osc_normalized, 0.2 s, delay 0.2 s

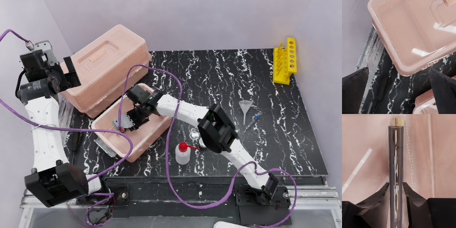R 298 206 48, -10 61 -79, 73 58 36, 18. L 335 428 297, 76 28 -59, 35 -94 0, 91. Camera -176 11 941, 50 3 -86, 1 -100 -3

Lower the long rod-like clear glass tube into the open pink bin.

[-0.002, -0.004, -0.013, -0.008, -0.001, 0.003, 0.75, 0.000, 0.000, 0.000, 0.000, 0.000, 0.000, -1.00]
